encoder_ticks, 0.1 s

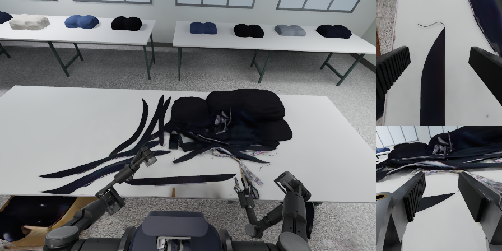R joints -31 58 -52 -110 -44 103 144, 473 -405 79, 99 9 -13, 6 -98 -17, 43. L joints -126 -88 140 -93 -11 136 -140, 479 369 90, -4 46 -89, 100 7 -1, 72. Camera -53 -17 1211, 67 -1 -74, 1 -100 3
1693,2713,1456,800,1543,3221,3688,43,618,1043,3639,992,1917,3597,459,72

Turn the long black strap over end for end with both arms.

1694,2716,1452,803,1542,3222,3691,44,614,1044,3634,989,1915,3599,461,75
